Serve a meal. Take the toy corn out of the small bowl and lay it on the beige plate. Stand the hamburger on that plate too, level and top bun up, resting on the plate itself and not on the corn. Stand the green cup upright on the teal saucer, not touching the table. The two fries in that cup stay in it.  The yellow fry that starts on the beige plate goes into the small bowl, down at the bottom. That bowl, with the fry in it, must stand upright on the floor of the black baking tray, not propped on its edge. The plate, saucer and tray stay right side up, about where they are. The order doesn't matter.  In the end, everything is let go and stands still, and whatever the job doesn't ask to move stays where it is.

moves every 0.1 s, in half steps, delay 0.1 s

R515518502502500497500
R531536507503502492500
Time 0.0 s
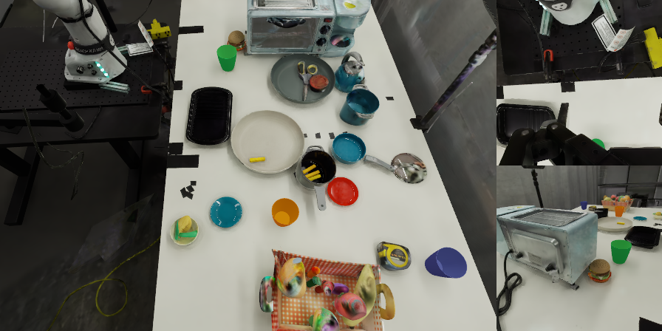C563 R428620493473593473501528596088e340536461

R548556511506502487500
R556570512505504484500
R560574509506506483500
R562576510506506483500
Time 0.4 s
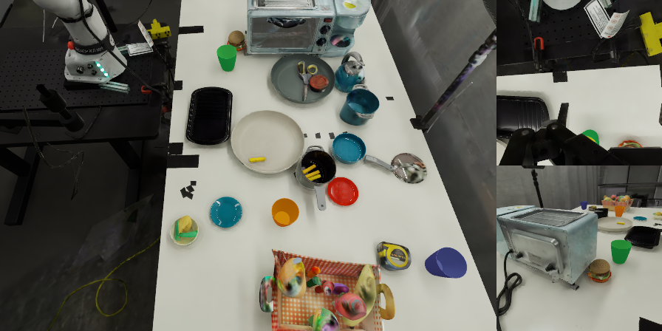C563 R434627494478595477502524597088e343535461

R563574509504506482500
R563572509504506482500
R563572509504506482500
R563572509503506480500
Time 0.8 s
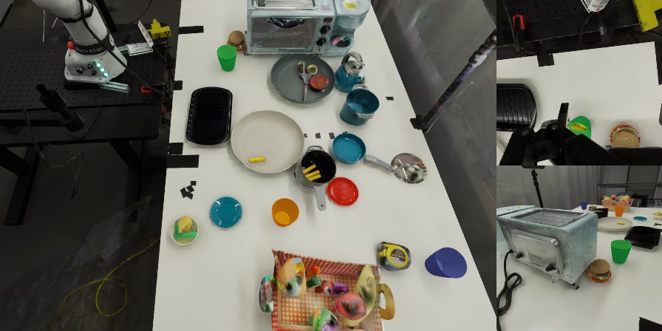C563 R442638496485597481505520598088e348534463

R565572510503506480500
R565574510503506480500
R565574510504506482500
R565574510503506483500
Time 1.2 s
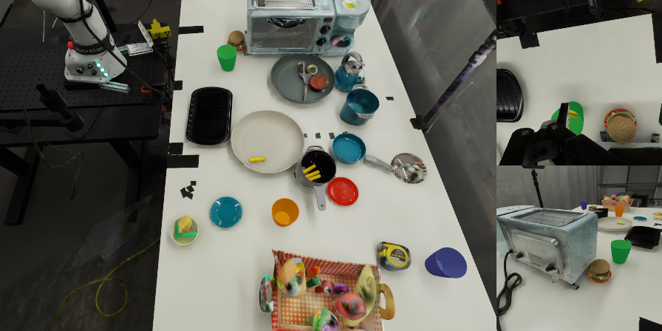C563 R451649498494599484509516598088e356532465

R565574510503506483500
R566574511504506482500
R565574512506504483500
R564574514506504483500
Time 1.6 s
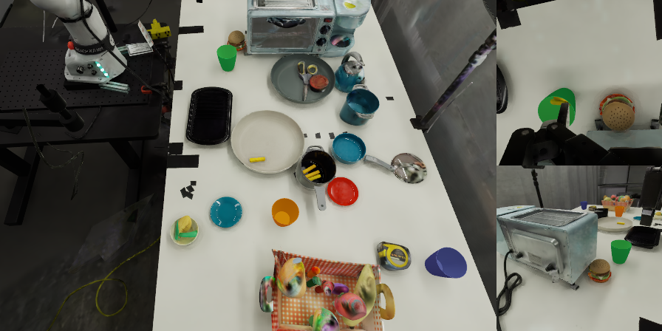C563 R460659499502599487512513598088e366532466

R564574514506506483500
R563576516508506484500
R564576519508506484500
R564576519510506485500
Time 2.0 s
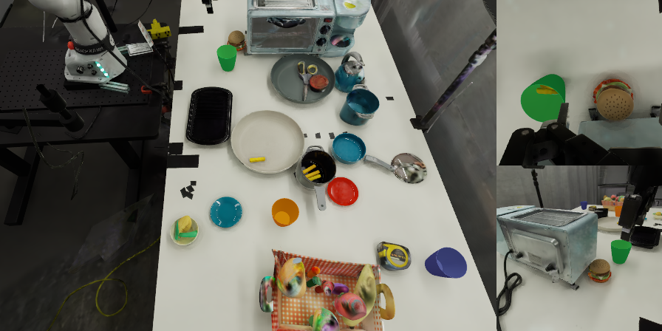C563 R469670500510599489514509599088e379533466

R563570520510506485500
R562562522508506486500
R557552519509506489500
R544534516507504493500
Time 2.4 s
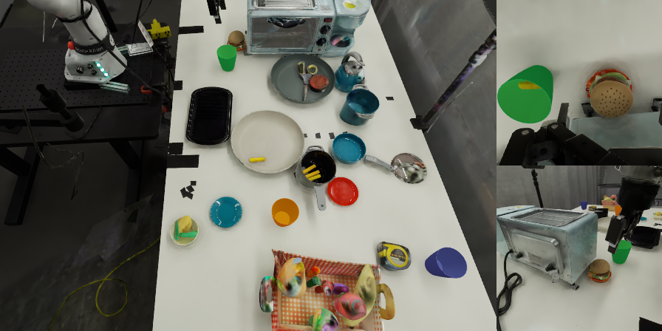C563 R475680502517598492515506599088e392535465

R539528513507504493500
R536522513505504492500
R533518511505504492500
R529518514504502493500
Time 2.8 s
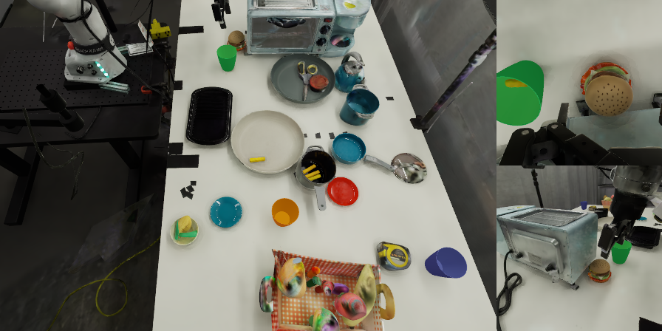C563 R479684502520598494517503599088e400538464

R527516514504502493500
R527514514503502495500
R525514513503502495500
R525512513503502495500
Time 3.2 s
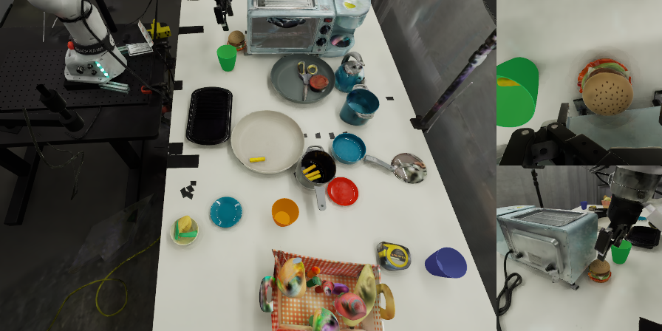C563 R482687503522597494517502599088e404540463

R521508511503502495500
R517504511
R515502510
R513498510
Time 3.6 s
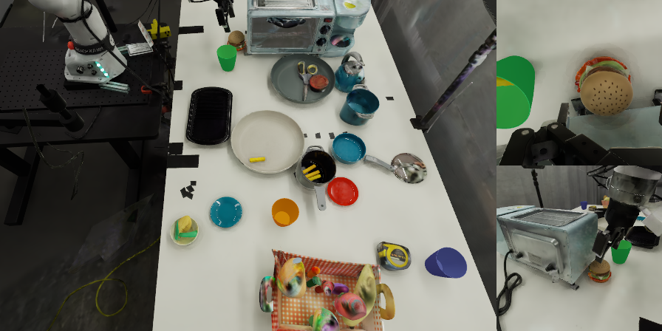C563 R483688503523597495517501599088e406541463

R513498510
R510498506
R507500504
hold
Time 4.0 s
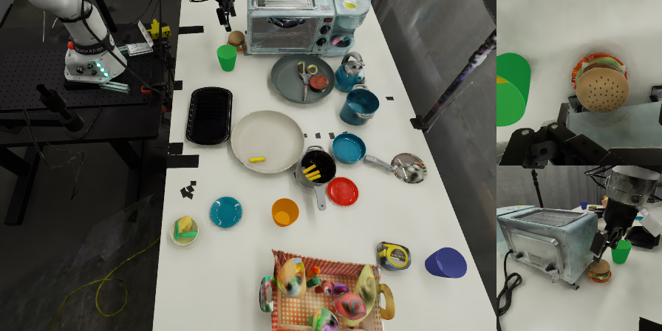C563 R484688504524597495518500598088e406541464

hold
hold
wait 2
R505520496
R511540493
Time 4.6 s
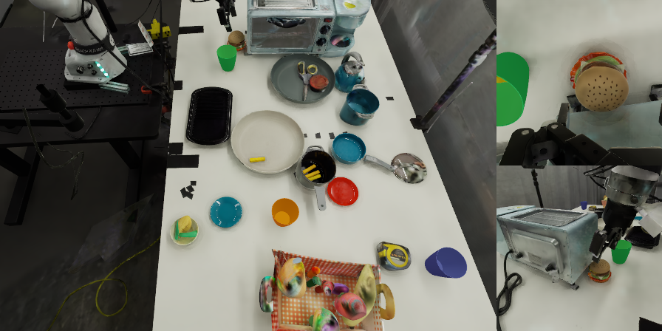C563 R485688504524597496518500598088e407542464

R511540493
R515548495
R515546498
R517542499
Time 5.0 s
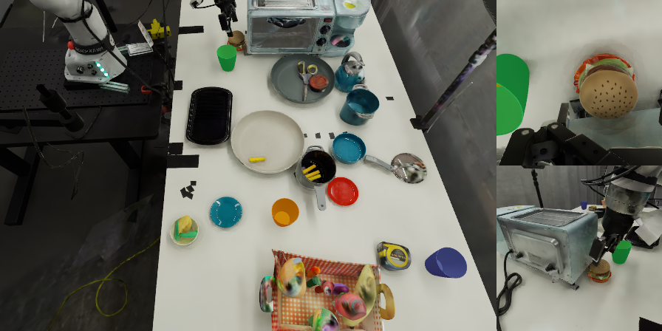C563 R486694503524597495518500598088e412544464

R516538501
R513526501
R511520502
R508518503
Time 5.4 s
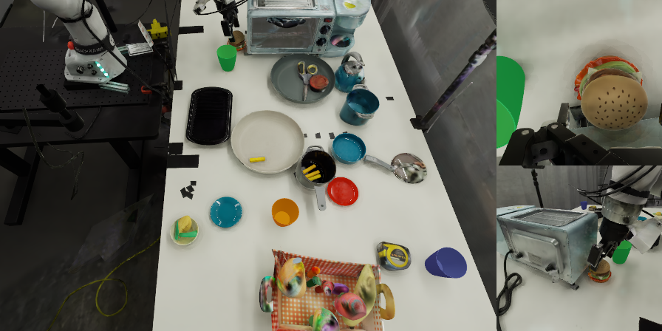C563 R487699502524597495518500598088e416548465

R506518501
R504518500
R504520500
R504516500
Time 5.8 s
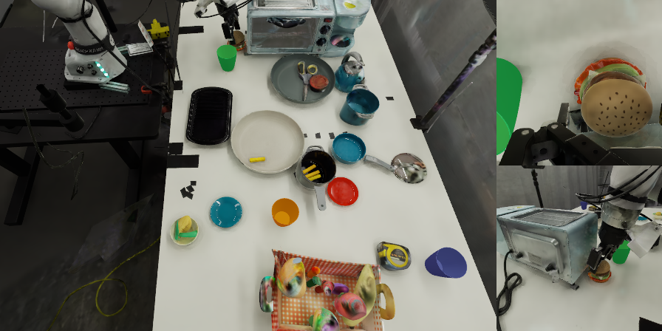C563 R488702502524597495518500598088e419550465

R506510501
R505504503
R505500503
R503498502
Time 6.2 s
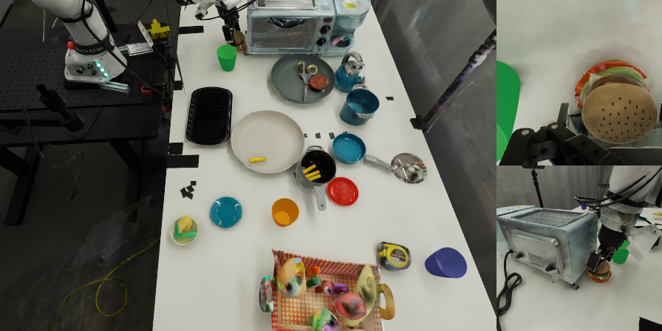C563 R488704502524597495518500598088e420551466

hold
hold
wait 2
R500500500500500500460
R500500500500500500460
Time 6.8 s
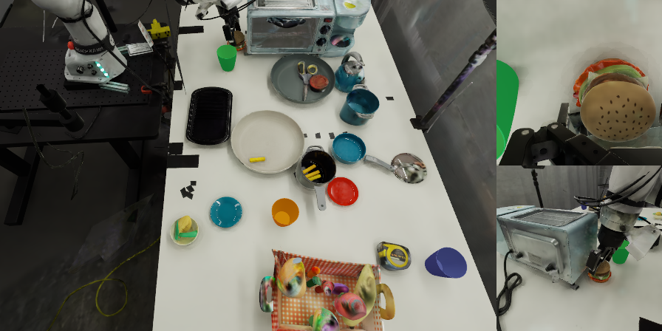C563 R489703502524597496518500598086e420551466

R500500500500500500460
R500500500500500500460
R498502499500500500460
R498502499500500500460
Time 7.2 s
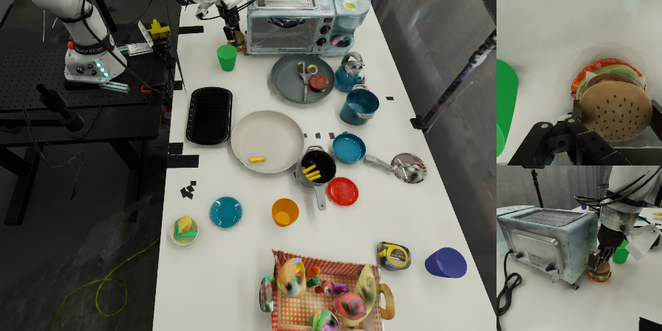C563 R489703502524597496518500598066e420551466

R491478499500500500460
R487454499
R479430499
R470408495
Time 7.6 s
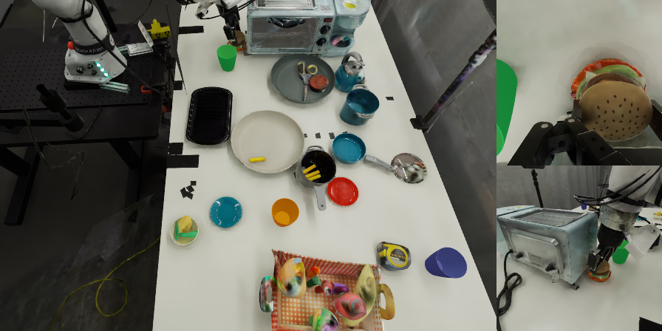C563 R489702503525597496518499598066e419550466

R462394486
R454390476494498501490
R450390471492498502490
R446394469492496502490
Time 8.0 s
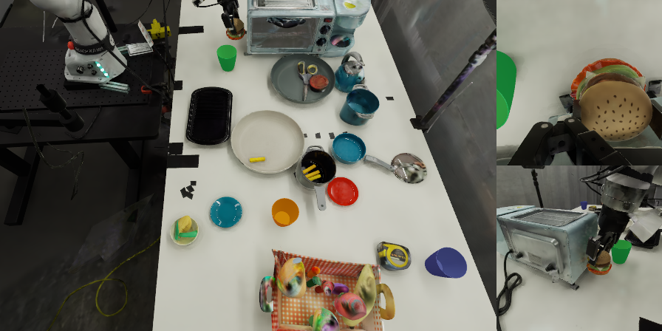C563 R488690506525597499519496598066e410543464

R454422469491496504490
R462450467491496504490
R468476468491496504490
R474490470492496505490
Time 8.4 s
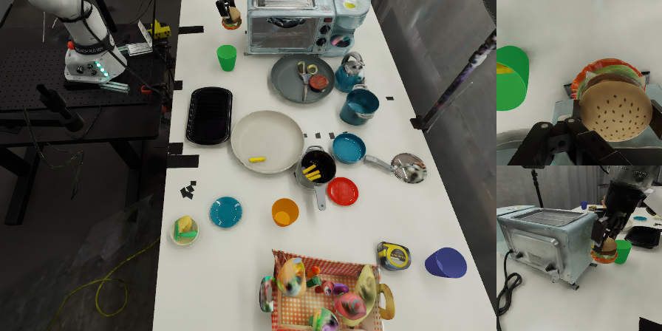C563 R484679505526597498519497598066e398537464

R478496475492498505490
R482494477493498503490
R486492482494496501490
R490490489
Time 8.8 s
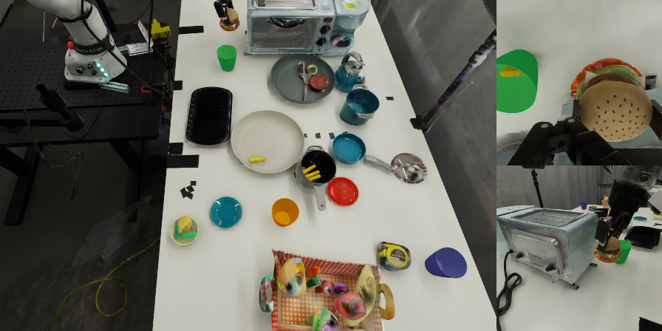C563 R482679503524597497519499598066e396537464

R494492494
R498496499
hold
hold
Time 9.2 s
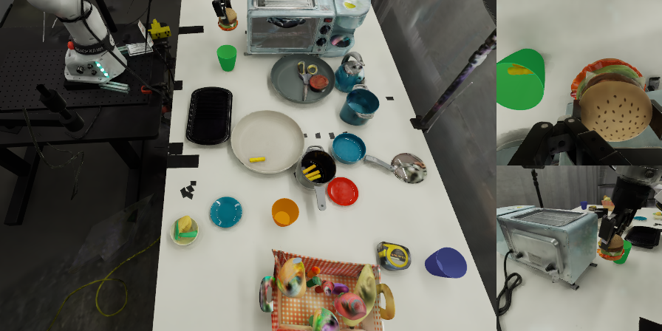C563 R481678502525597495518500598066e394536464

R503504502
R503504502
R503504502
R503504502
R503504502
R503504502
R503504502
R503504502
R503502502
R503502502
R506500501
R506500501
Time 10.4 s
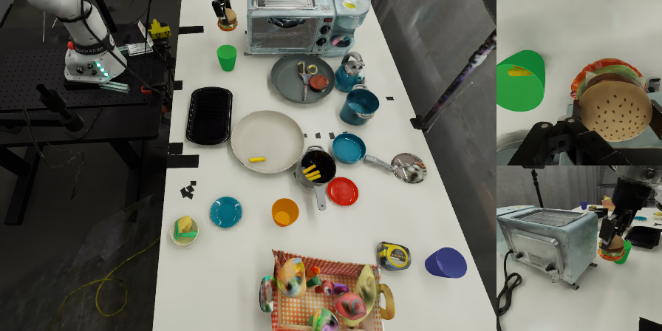C563 R481678502524597495518500598066e394536464

R506498501
R503500502
hold
hold
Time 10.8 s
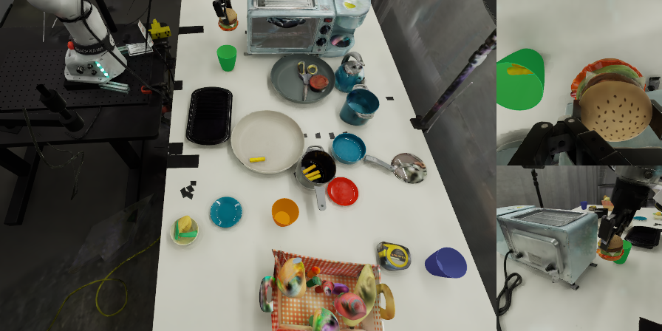C563 R481678502524597495518500598066e395536464

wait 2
R506482483
R512466462
R516462437500502500490
R518464415500504500490
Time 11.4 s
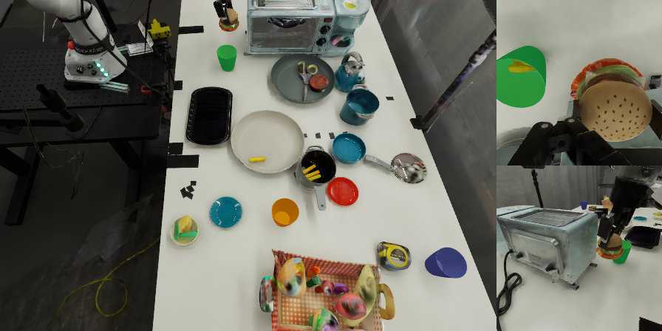C563 R483677500524597496517500598066e394536463

R510478400498506499490
R501492397500506500490
R494504397500506500490
R493508401
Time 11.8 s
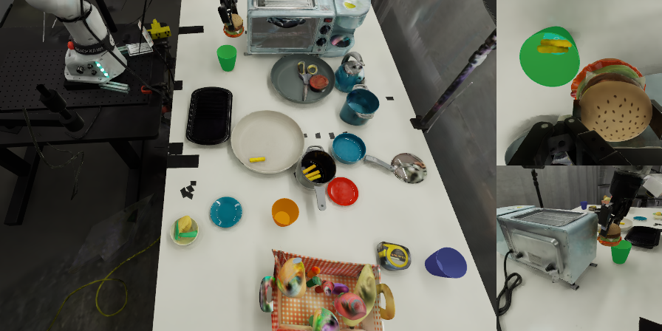C563 R487675486524597495520500598066e392535461

R494508404501506498490
R497508406501506498490
R499510407503506499490
R501512408503506499490
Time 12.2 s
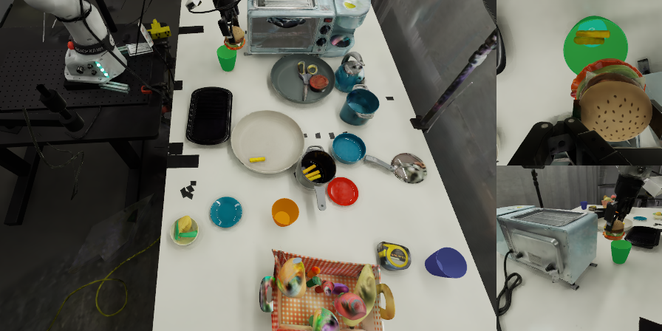C563 R489676471524597493523501597066e393535458

R504516411503506499490
R506518412503506499490
R510520412
R516518413503504499490
